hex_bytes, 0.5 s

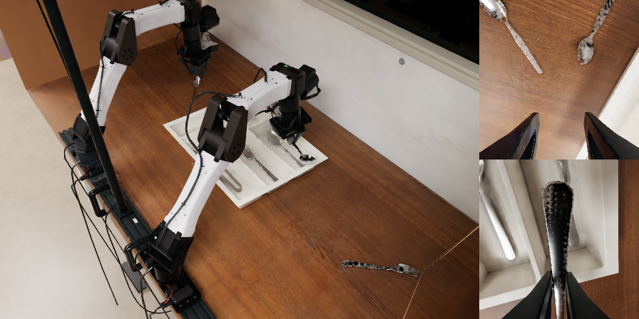R 140 865 971, 12 98 13, 90 -16 40, 12. L -158 850 1303, 3 100 5, 81 0 -58, 39. Camera 987, -1 70 72, 100 1 0

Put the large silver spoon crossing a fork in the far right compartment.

A6F7D68C17B48246FCEAA9D263291B80781A4D9935
